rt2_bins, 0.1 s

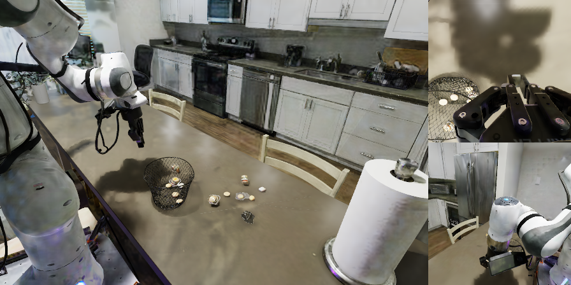R 371 281 133, 13 -9 -99, 65 76 2, 15. Camera -11 -507 590, 63 62 -47, 72 -70 4

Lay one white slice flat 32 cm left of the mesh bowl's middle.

0 127 137 124 127 128 128 239
